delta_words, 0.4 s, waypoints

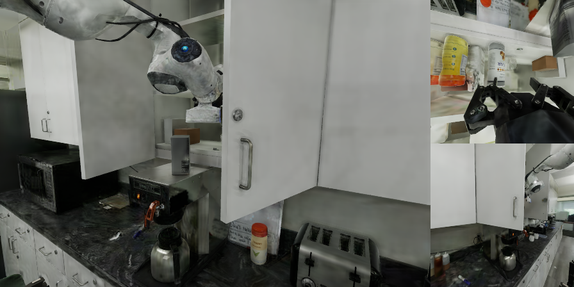R 22 9 807, 27 45 85, -95 1 30, 89. Camera 688, 0 14 99, 100 -1 0

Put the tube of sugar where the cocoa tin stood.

R right 50 up 13 away 12 tipaway 2 cw 10
